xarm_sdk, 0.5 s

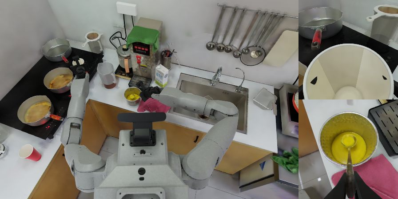R 611 27 386, 45 50 -74, 73 -68 -2, 10. L 866 511 456, 87 37 -34, 39 -92 0, 81. Camera -164 -28 1492, 55 0 -83, -2 -100 -1
right.set_servo_cartesian([611.4, 27.0, 385.5, -178.4, -42.2, 45.8])
right.set_gripper_position(95)
left.set_servo_cartesian([866.4, 511.2, 456.5, -179.7, -70.4, 22.8])
left.set_gripper_position(768)

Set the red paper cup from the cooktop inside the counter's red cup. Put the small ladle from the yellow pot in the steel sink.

right.set_servo_cartesian([599.1, -22.6, 462.4, -179.2, -45.4, 46.9])
right.set_gripper_position(27)
left.set_servo_cartesian([833.1, 523.7, 557.7, -181.8, -73.7, 27.8])
left.set_gripper_position(697)
